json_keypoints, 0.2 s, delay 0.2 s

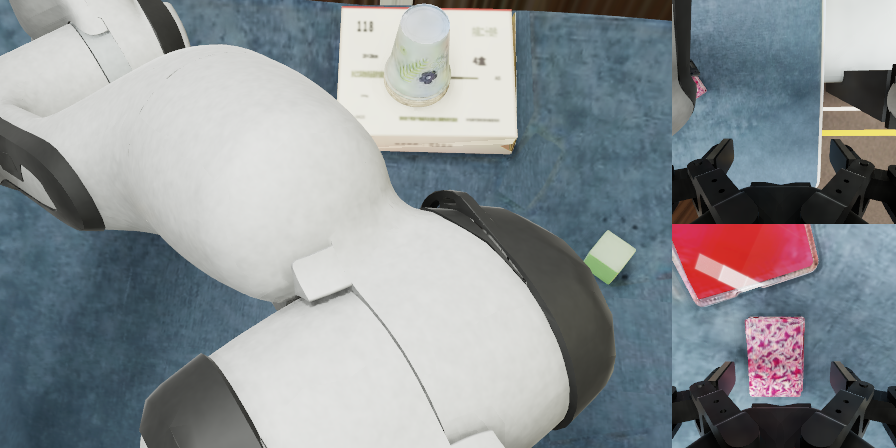R 591 194 45, -1 2 -100, -88 -48 0, 85. L 336 243 320, 3 0 -100, -100 3 -3, 85. Camera 163 -74 845, 41 4 -91, 10 -100 0
{"right": {"points": [592.3, 191.8, 165.2, 637.0, 219.4, 45.3, 545.2, 169.4, 45.1]}, "left": {"points": [332.0, 243.1, 439.8, 283.1, 244.5, 318.2, 388.0, 241.4, 321.4]}}

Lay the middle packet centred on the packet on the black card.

{"right": {"points": [598.8, 201.2, 140.3, 645.2, 225.2, 20.3, 552.6, 176.8, 20.3]}}
